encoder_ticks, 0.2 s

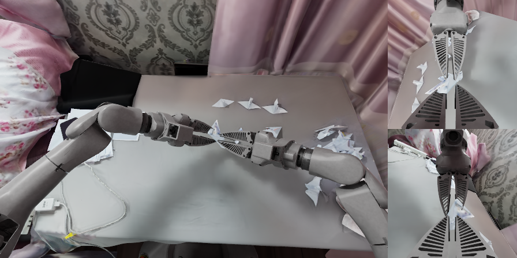R joints -50 -41 -10 -98 0 10 53, 534 -86 98, 43 79 -44, 85 -19 50, 13. L joints 11 41 52 -88 -2 -6 -53, 547 -52 90, 16 -77 -62, -85 22 -49, 19. Camera 236 -21 716, 48 5 -88, 3 -100 -4
1479,1578,1937,932,2048,2166,2651,13,2177,2516,2640,1048,2023,1980,1442,19

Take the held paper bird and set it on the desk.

1479,1578,1937,932,2048,2166,2651,12,2177,2518,2639,1042,2022,1984,1442,13
